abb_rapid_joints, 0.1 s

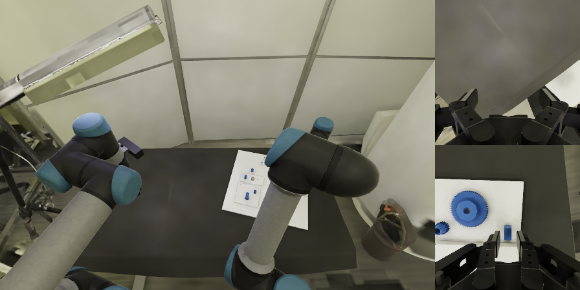R joints -217 -62 100 -128 -90 -20, 568 -510 61, 0 0 -100, -28 -96 0, 25. L joints -204 -117 115 -90 -90 17, 331 247 320, 2 -2 -100, -66 -75 0, 85. Camera -113 -48 970, 69 -2 -72, -5 -100 -2
T_ROB_R: MoveAbsJ [-217.0,-62.1,100.0,-128.0,-90.3,-20.5], vmax, fine, tool0;
T_ROB_R: g_MoveTo 24.5;
T_ROB_L: MoveAbsJ [-204.1,-117.2,115.2,-89.5,-90.4,17.5], vmax, fine, tool0;
T_ROB_L: g_MoveTo 84.9;

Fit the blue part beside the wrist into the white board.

T_ROB_R: MoveAbsJ [-216.9,-61.9,99.9,-128.0,-90.4,-20.4], vmax, fine, tool0;
T_ROB_R: g_MoveTo 24.6;
